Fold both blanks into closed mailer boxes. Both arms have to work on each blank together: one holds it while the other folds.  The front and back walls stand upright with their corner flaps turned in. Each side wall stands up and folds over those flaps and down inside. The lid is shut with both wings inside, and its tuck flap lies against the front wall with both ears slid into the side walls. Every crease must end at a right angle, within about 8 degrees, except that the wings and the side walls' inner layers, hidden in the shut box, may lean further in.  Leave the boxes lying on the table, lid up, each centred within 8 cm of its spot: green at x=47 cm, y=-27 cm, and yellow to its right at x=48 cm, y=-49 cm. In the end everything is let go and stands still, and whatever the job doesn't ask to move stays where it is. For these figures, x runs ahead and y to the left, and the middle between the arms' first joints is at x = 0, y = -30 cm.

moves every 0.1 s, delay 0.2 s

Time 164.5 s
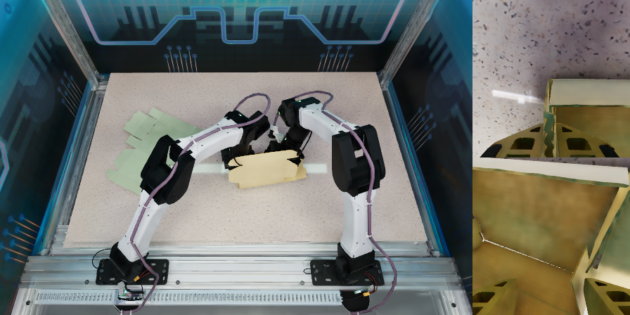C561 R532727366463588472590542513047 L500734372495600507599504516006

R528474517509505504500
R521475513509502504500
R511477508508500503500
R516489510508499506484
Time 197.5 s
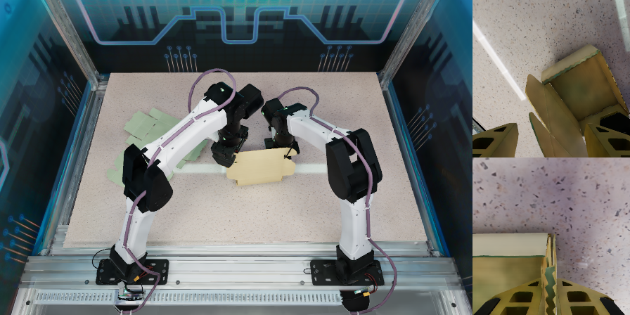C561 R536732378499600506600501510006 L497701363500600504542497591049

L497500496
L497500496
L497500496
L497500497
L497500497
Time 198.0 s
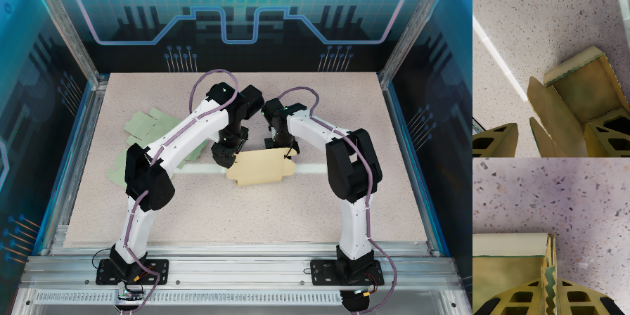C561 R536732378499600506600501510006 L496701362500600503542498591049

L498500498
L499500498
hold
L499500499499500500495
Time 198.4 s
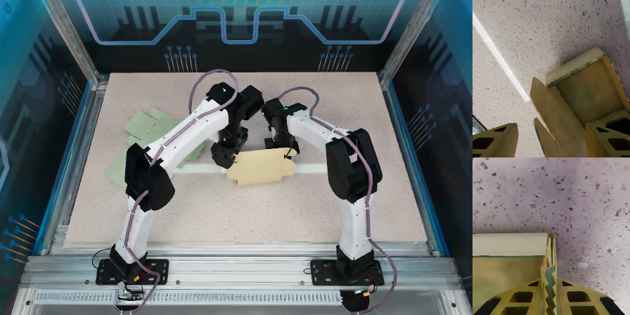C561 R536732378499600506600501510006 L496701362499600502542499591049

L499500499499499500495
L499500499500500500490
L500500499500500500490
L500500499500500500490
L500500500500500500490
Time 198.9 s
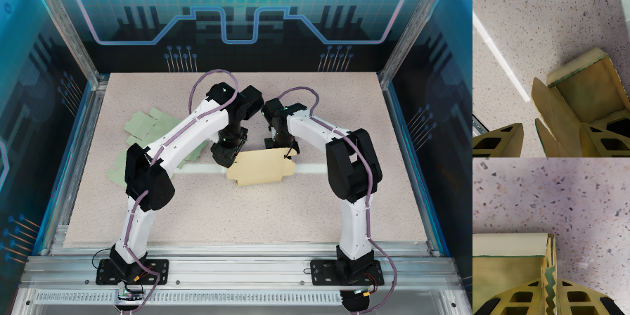C561 R536732378499600506600501510006 L496701362499600502542499591039

L499500500500500500490
L500500500500500500490
L500500499500500500490
L500500499500500500490
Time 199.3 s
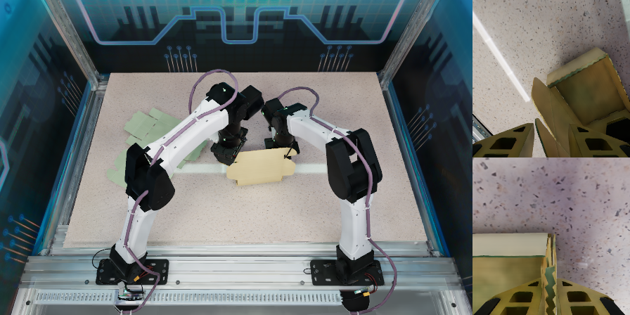C561 R536732378499600506600501510006 L496701362499600502542499591023

L500500500500500500491
L500500500500500500493
L500499500500500500495
L500499500500500500495
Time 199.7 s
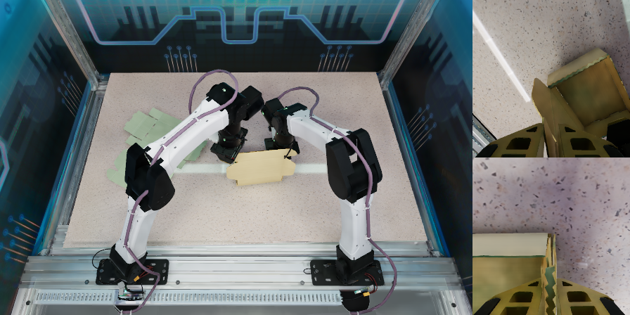C561 R536732378499600506600501510006 L496701362498600502542499591006

hold
hold
hold
hold
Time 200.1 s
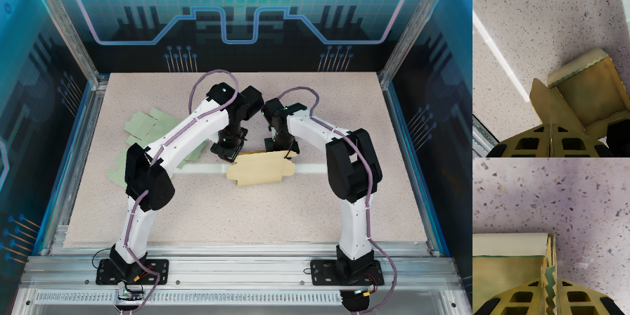C561 R536732378498600506600501510006 L496701362498600502542499591001

L500499500500500500505
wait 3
L500500501500508500500
L500500502500515501500
L501500504501526502500
L503500506502534503500
L504501508502540504500
L505501508503543505500
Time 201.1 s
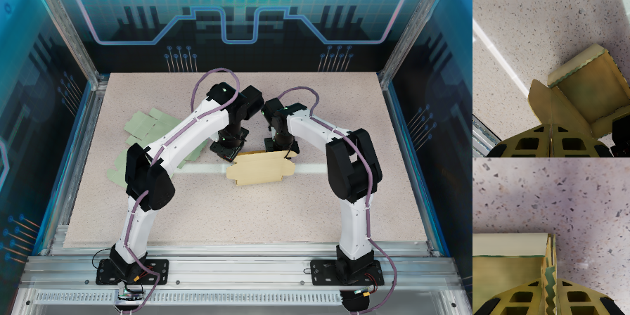C561 R536732378498600506600501510006 L496701362499600503553499585001

L506502507504545505500
L507502505504546506500
L508503506506544505500
L509503508507543505500
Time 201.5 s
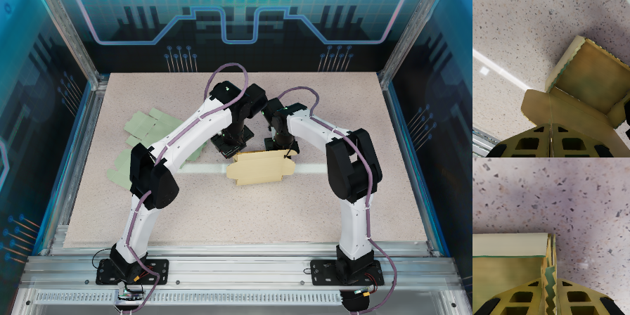C561 R536732378498600506600501510006 L497701365498600507581498559001

L508504509507537504500
L507504508507532503500
L505504507506522502500
L503503506505513501500
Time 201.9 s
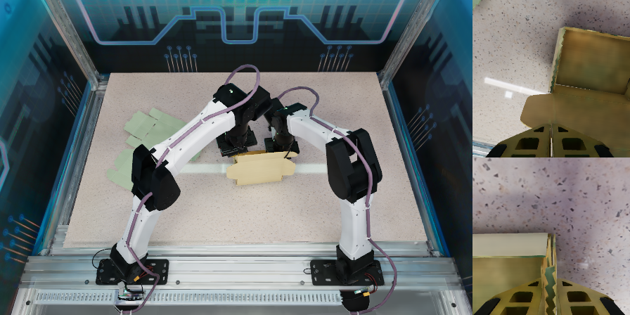C561 R536732378498600506600501510006 L500701365499599510597499523001

L503502505504508500500
L503503504503506500500
L503503504503505500500
L503502503503504500500
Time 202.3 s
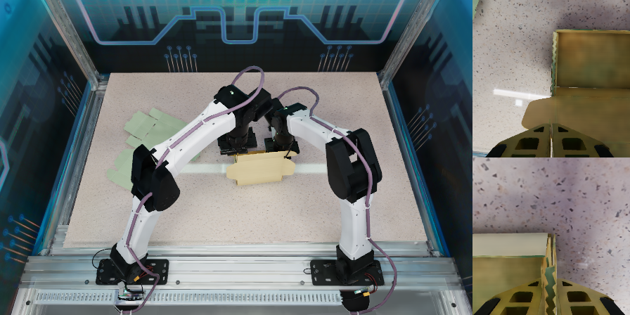C561 R536732378498600506600501510006 L500701366499599512599500514001

L502502502502503500500
L502502501
L502502500
L502502500
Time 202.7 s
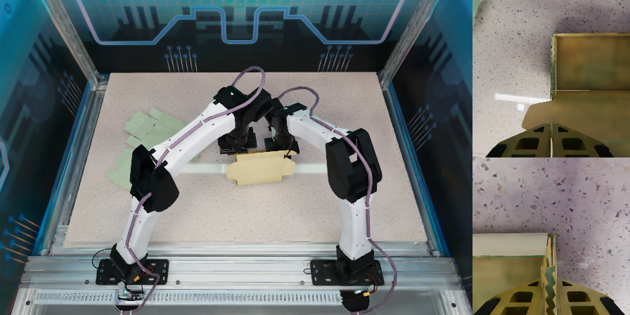C561 R536732378498600506600501510006 L500701367499599515599500511001

L502502499
L502502499
L502502499
L502502499
L502502499
L502502499
L502502499
L502502499499500500519
L502502499500500500519
L502501500500499499511
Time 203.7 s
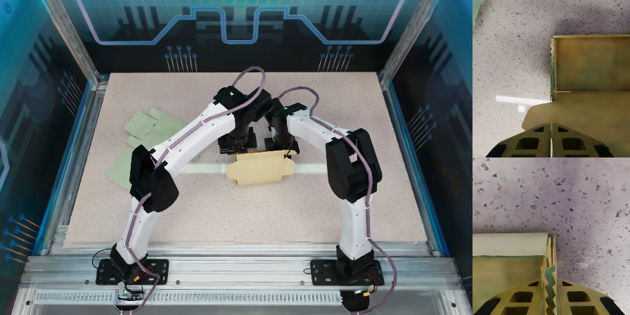C561 R536732378498600506600501510006 L500701367499599515599500510008

hold
L501499503
L501499503
L501499503
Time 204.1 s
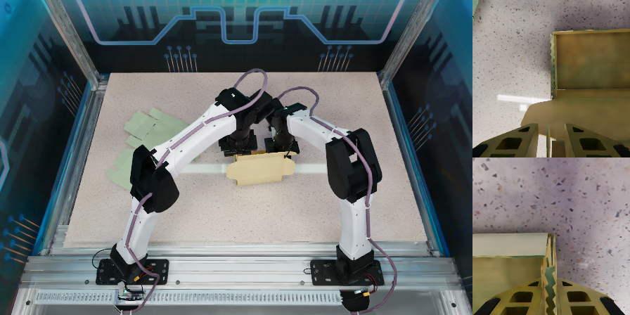C561 R536732378498600506600501510006 L500702366498599514600501510019

L500499503
L500499502
hold
hold
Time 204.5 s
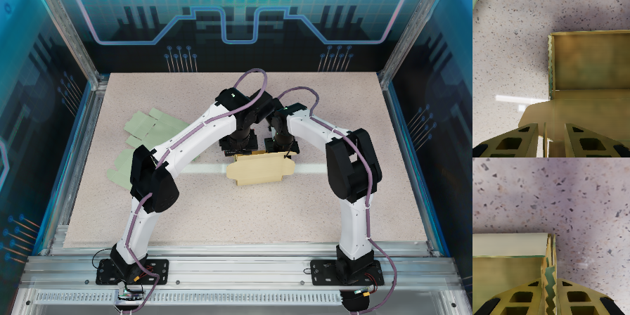C561 R536732378498600506600501510006 L501702366499599515599499510019

hold
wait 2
L497499500500501500510
L495499501500501500510
L495490502502501498505
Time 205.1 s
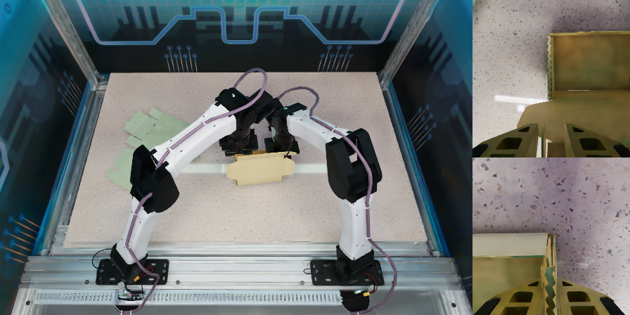C561 R536732378498600506600501510006 L501702367499599515599499510022

L496480503505500496500
L497471504507500494500
L497463503509501492500
L497458503510501491500
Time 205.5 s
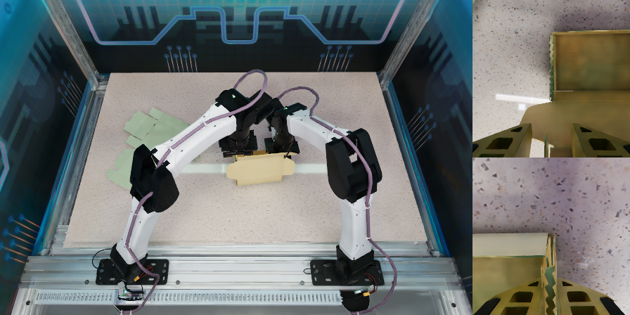C561 R536732378498600506600501510006 L501703367499599514599500511029

L497456503511501491500
L500465504509501492500
L502474505507501493500
L491482501505502486495
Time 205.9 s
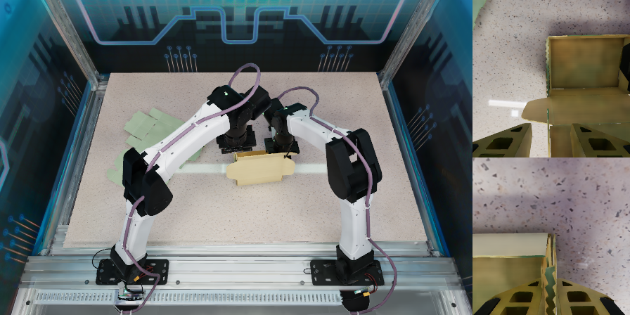C561 R536732378498600506600501510006 L500696366504598520599493511029

L478485496504502478495
L465485491504502473493
L467480494506502469495
L488490497508506464490
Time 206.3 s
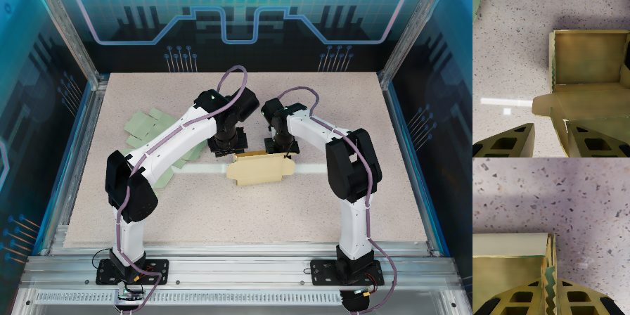C561 R536732378498600506600501510006 L491697363514598517598484514022

L504504496508509462490
L512514495508511460492
L515513497509511459494
L514508501511510457495
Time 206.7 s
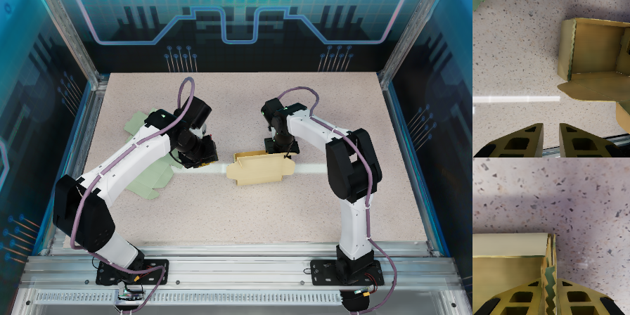C561 R536732378498600506600501510006 L482705357542590515588456518009

L513503502513510457495
L519501502514510461500
L526499501516510466500
L530500499516509469500
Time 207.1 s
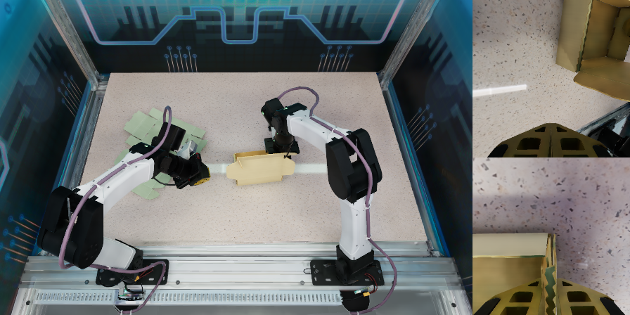C561 R536732378498600506600501510006 L480717352566574512571433520000

L528505498513508471505
L521502500509506480500
L515493503507505487500
L513481508509504490500
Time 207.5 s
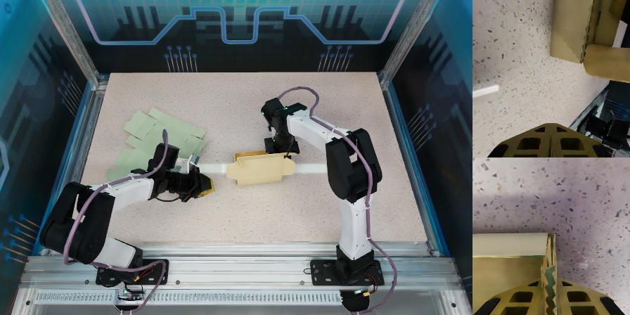C561 R536732378498600506600501510006 L485728347583555511553417516000

L510482507508504492500
L508486504506504494500
L507488503505503495500
L507489503505503496500
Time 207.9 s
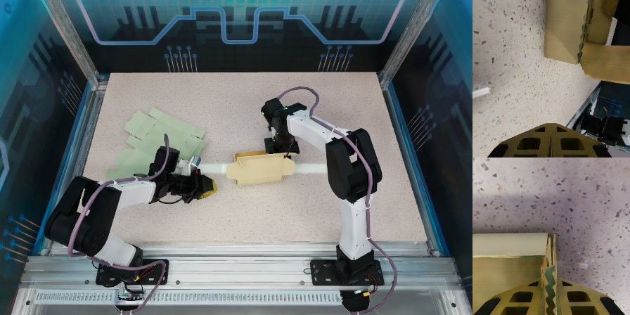C561 R536732378498600506600501510006 L486726349585550512549414512000

L507489503505503496500
L506491502504503497500
L504492502503502497500
L503494502503501498500
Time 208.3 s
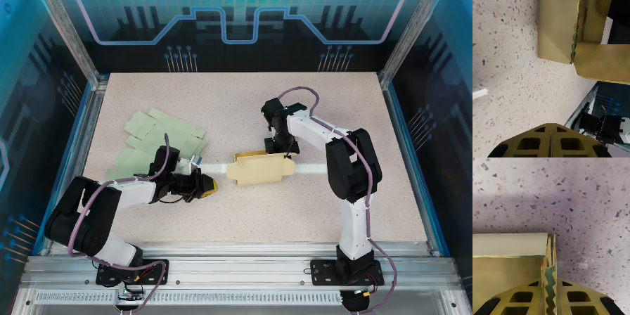C561 R536732378498600506600501510006 L487725349587549512548413510000

L502495503
L501497502
L500498501
hold
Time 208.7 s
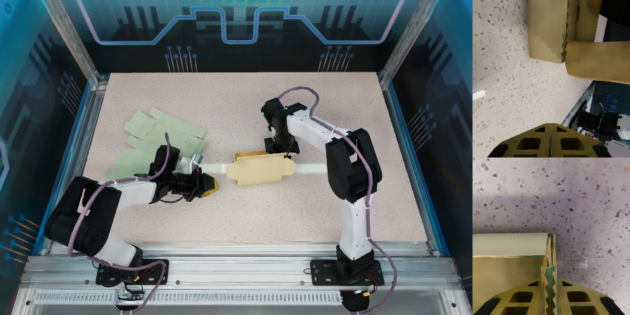C561 R536732378498600506600501510006 L488724349588546512546411508000

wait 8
L509498505
L518497509
L526497512
L527502515499497501500
L516509511498496503500
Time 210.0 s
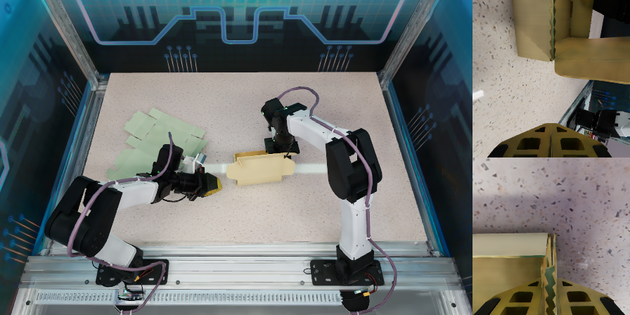C561 R536732378498600506600501510006 L493721349589544510544410504000

L506511509497496503500
L499510518498495503500
L498510528498496503500
L499510534498496503500
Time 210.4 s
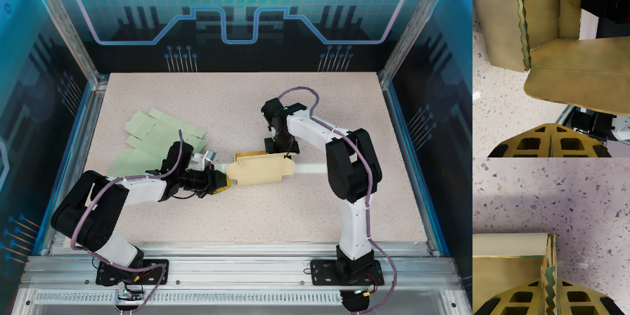C561 R536732378498600506600501510006 L498721350589544509544410504000

L498511535497496503500
L502513528496497504500
L507515522495498504500
L512516516495499504500
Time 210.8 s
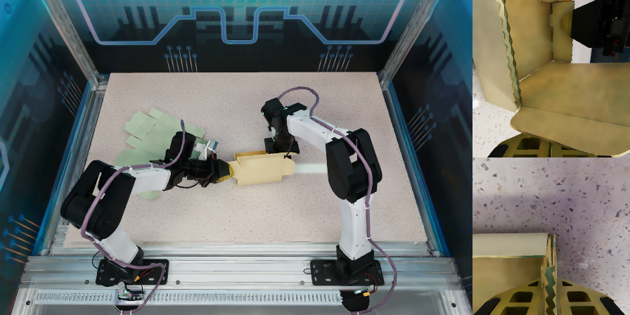C561 R536732378498600506600501510006 L500719361589543513543410503000

L515517511495498504500
L510518505495498504500
L504518503495498504500
L499516505496497504500
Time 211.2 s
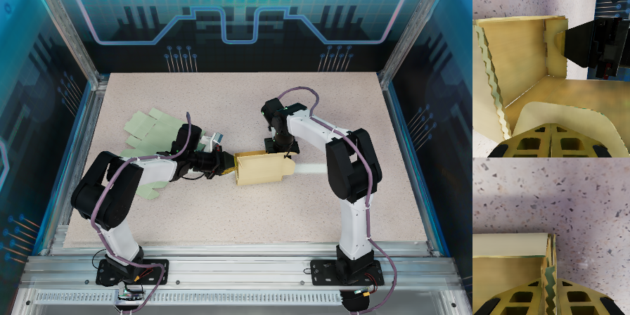C561 R536732378498600506600501510006 L504719365589543512543410502000

L498516506496496504500
L498515506496496504500
L498516505496497504500
L498513504497497503500
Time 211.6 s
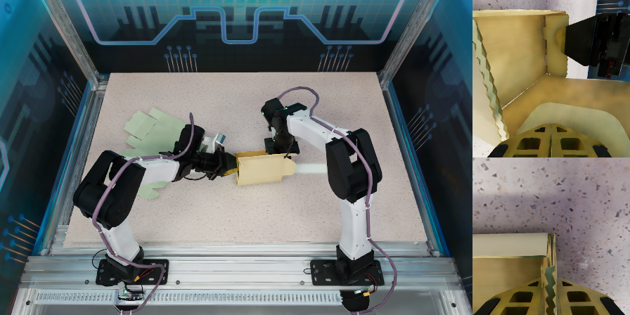C561 R536732378498600506600501510006 L505720365589544511544410504000

L498509502498498502500
L498504501
L499502500
L499502500
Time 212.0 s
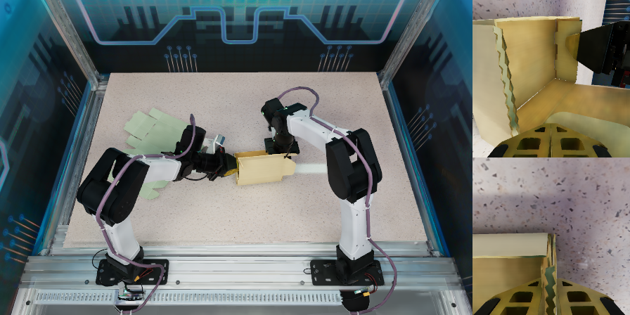C561 R536732378498600506600501510006 L504723366588546512546411506000

hold
hold
hold
hold
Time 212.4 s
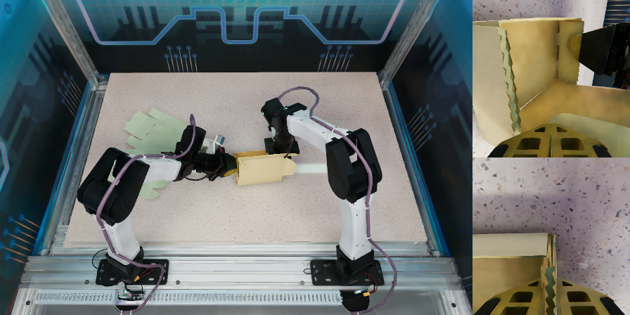C561 R536732378498600506600501510006 L504723366588547512546412507000

hold
L490496497499501500500
L479493495
L470490494498501501500
L465485493499501502500
L466476485503497511500
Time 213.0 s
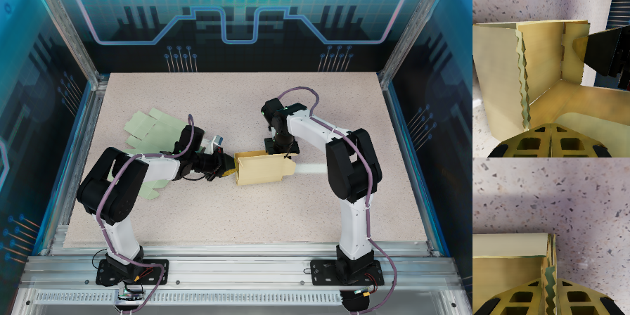C561 R536732378498600506600501510006 L501724367587548513547412510000

L468472479505493520500
L467469478508489527500
L465473479508486531500
L476479475509485535500
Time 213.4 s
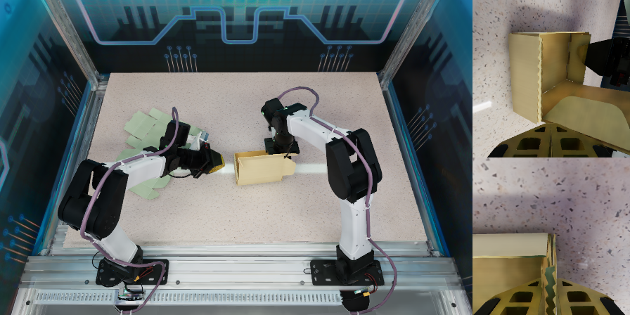C561 R536732378498600506600501510006 L490715365578558523558419511000

L485481471512484538500
L491480466514484540500
L488479468516482540500
L485476473518480539500
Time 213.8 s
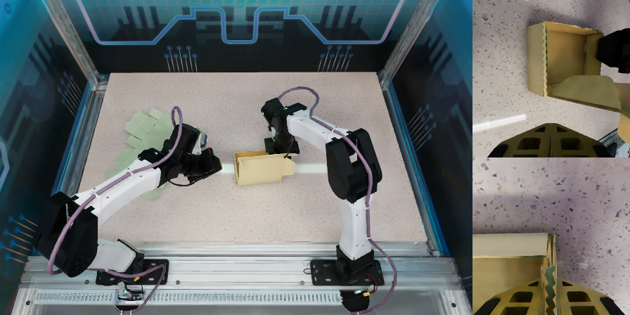C561 R536732378498600506600501510006 L491708355554577535580441507000

L483474474519480538500
L492481485517484536500
L500491495514487535500
L507496501512489533500
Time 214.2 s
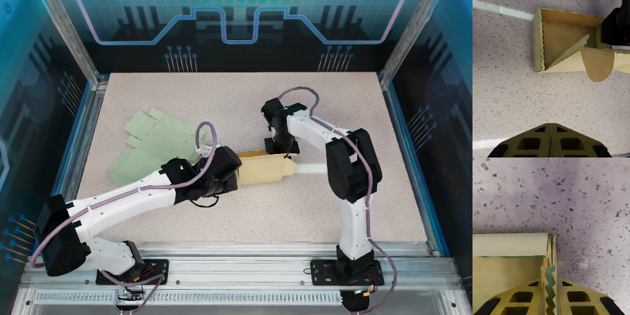C561 R536732378498600506600501510006 L496700344528582550593465505000

L512494501511492531500
L518497508509495522500
L520501517507496514500
L504502516505496510500
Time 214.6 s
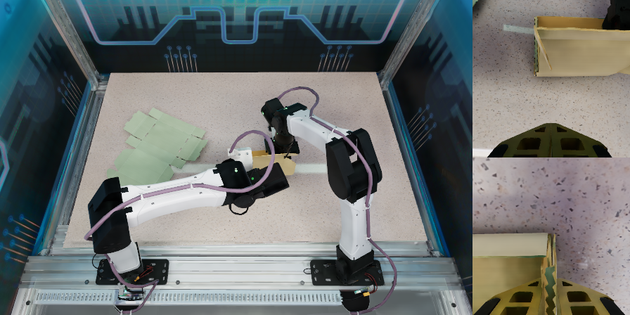C561 R536732378498600506600501510006 L510700343502581559599491508000

L493499511504497508500
L484495506504497507500
L484493506504497506500
L485493506504498506500
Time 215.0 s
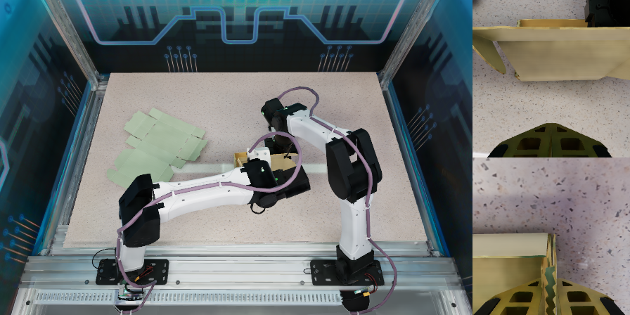C561 R536732378498600506600501510006 L515702345499580559599495509000

L486494506504498506500
L488494505503498505500
L492495503502499503500
L496496501
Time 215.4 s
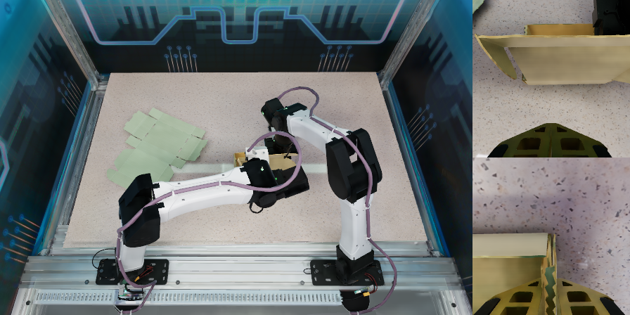C561 R536732378498600506600501510006 L513701346495579561600498510000

L498498500
hold
hold
hold
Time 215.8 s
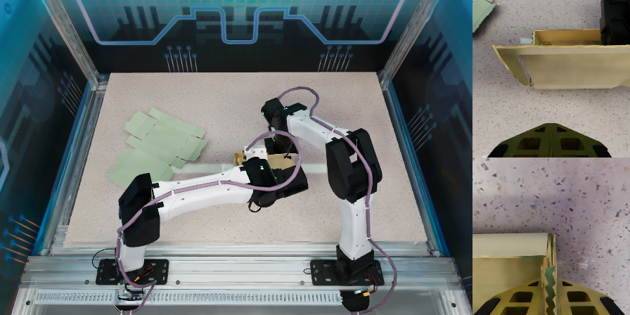C561 R536732378498600506600501510006 L511700347493578562599501511000

L501501510
L502502520
L502504528
L506506531
L510508521500504498500
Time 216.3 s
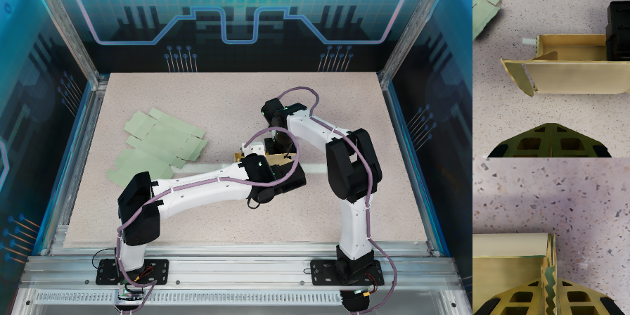C561 R536732378498600506600501510006 L509700352490578562599501514000

L514510510499504498500
L509510502498505495500
L503510499497505492500
L495511497496505489500
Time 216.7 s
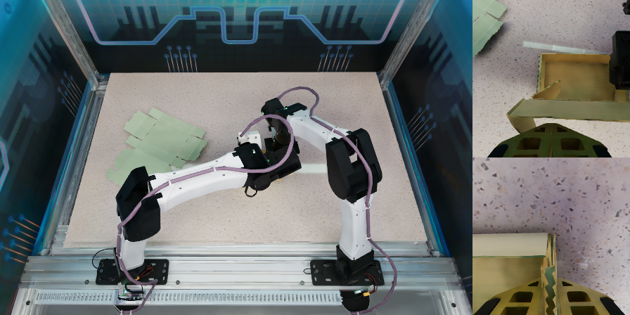C561 R536732378498600506600501510006 L508699357491577563599500514000

L490504496496504486500
L493496496496505481500
L497494495496505478500
L499498494495506477500
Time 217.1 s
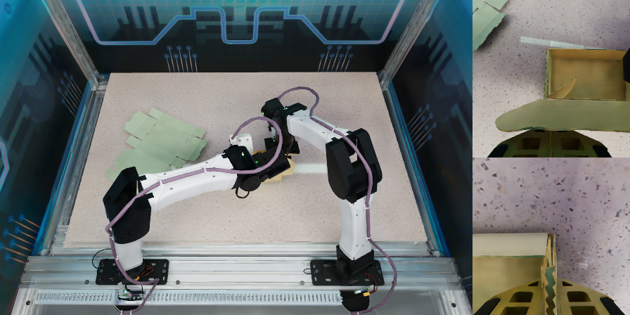C561 R536732378498600506600501510006 L502702357496579561599494514000

L500500493494507477500
L503500496493509477500
L507499498493510476500
L510498499492511475500
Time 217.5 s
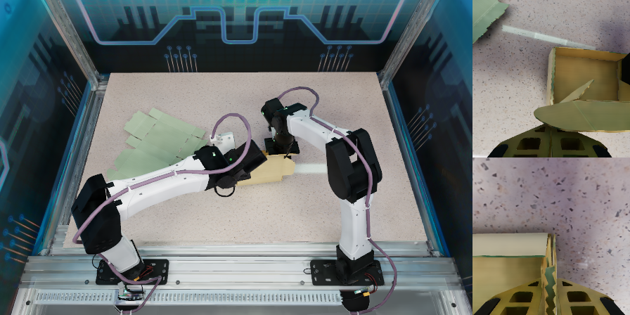C561 R536732378498600506600501510006 L495702356510582557596478516000

L512498497492513475500
L512497501488516472500
L512495506485519470500
L514494511484520473500
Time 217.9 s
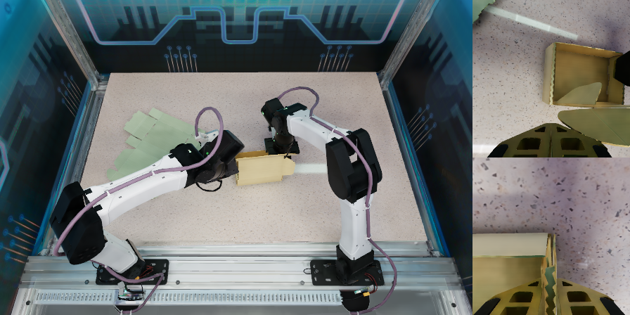C561 R536732378498600506600501510006 L492703357524583550592464517000

L519494510485521478500
L528494509487521483500
L531495510489519487500
L525496504493515490500
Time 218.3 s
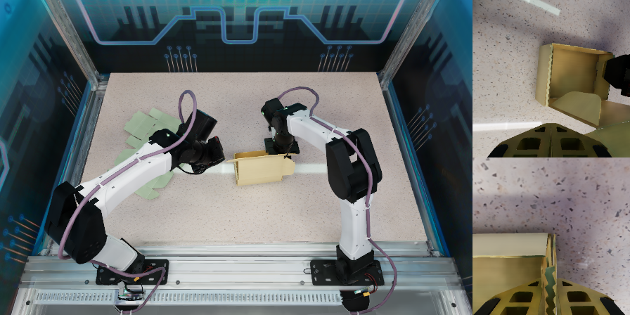C561 R536732378498600506600501510006 L489703364542584535585450518000

L518497498496512492500
L514498494498510493500
L514497495499508494500
L513497497499507494500
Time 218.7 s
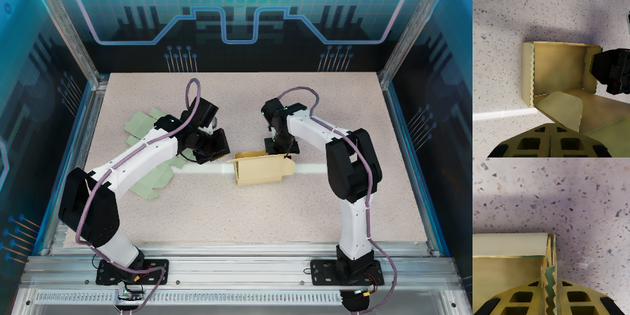C561 R536732378498600506600501510006 L493702367548584526583447515000

L513497498499507494500
L514497498499507494500
L512497499500506494500
L509498499500504496500
